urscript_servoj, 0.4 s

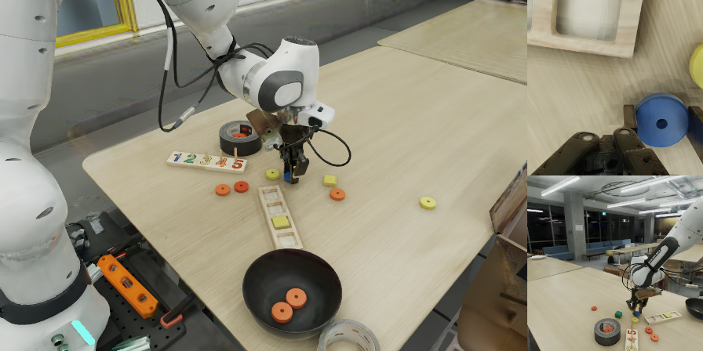R joints 5 23 -5 -122 3 145 20, 573 -3 20, -1 0 -100, 39 92 0, 36. Camera 3 -516 602, 54 58 -61, 74 -68 0
servoj([0.0787, 0.3969, -0.0860, -2.1312, 0.0557, 2.5380, 0.3521])
rq_move(145)

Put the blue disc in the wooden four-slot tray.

servoj([0.0180, 0.2278, -0.0437, -2.2434, -0.0242, 2.3276, -0.1452])
rq_move(254)
